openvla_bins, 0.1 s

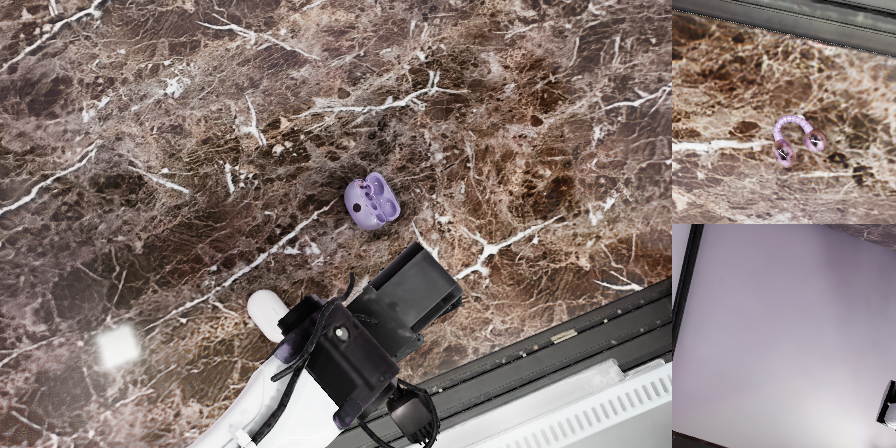R 214 -274 560, -94 32 14, 34 93 15, 22. L 37 123 664, 15 13 98, -82 57 5, 45. Camera 753, 0 -19 -98

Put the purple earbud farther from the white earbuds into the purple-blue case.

128 128 128 128 128 128 62 129 129 128 129 126 132 119
